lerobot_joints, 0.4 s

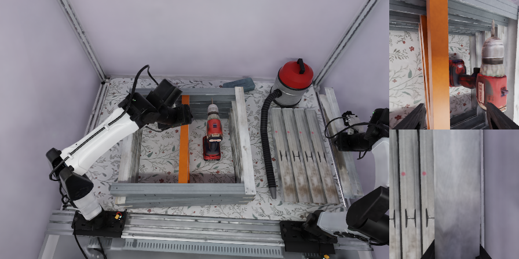R joints -26 83 69 -55 -10 -25, 307 -516 169, 40 -1 -91, 2 -100 2, 34. L joints -43 104 108 -62 2 -51, 324 86 262, 37 -40 -84, 3 -90 44, 71. Camera -99 15 955, 49 3 -87, 5 -100 -1
{"right_j1.pos": -26.0, "right_j2.pos": 83.0, "right_j3.pos": 69.3, "right_j4.pos": -54.9, "right_j5.pos": -9.5, "right_j6.pos": -25.1, "right_grip.pos": 37, "left_j1.pos": -42.8, "left_j2.pos": 103.9, "left_j3.pos": 108.2, "left_j4.pos": -61.9, "left_j5.pos": 2.4, "left_j6.pos": -51.3, "left_grip.pos": 75}

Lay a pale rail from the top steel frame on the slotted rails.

{"right_j1.pos": -26.6, "right_j2.pos": 84.6, "right_j3.pos": 58.4, "right_j4.pos": -42.7, "right_j5.pos": -10.2, "right_j6.pos": -25.6, "right_grip.pos": 10, "left_j1.pos": -45.0, "left_j2.pos": 109.7, "left_j3.pos": 115.7, "left_j4.pos": -71.9, "left_j5.pos": -3.6, "left_j6.pos": -49.4, "left_grip.pos": 72}
